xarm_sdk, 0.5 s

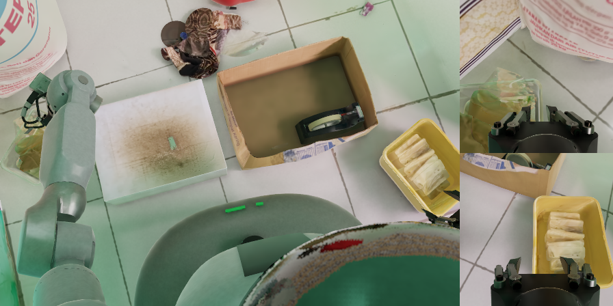R 142 -431 148, 46 19 -87, 49 -87 7, 64. L 517 458 39, 13 46 -88, 79 -58 -19, 24. Camera 116 50 1262, 19 -3 -98, -16 -99 0
right.set_servo_cartesian([142.4, -431.4, 148.2, 175.2, -29.5, 31.8])
right.set_gripper_position(567)
left.set_servo_cartesian([516.6, 458.2, 38.7, -168.0, -26.4, 48.5])
left.set_gripper_position(216)

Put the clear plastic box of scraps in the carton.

right.set_servo_cartesian([142.3, -431.5, 148.2, 175.2, -29.5, 31.9])
right.set_gripper_position(572)
left.set_servo_cartesian([516.8, 459.4, 37.3, -167.8, -26.3, 48.4])
left.set_gripper_position(0)
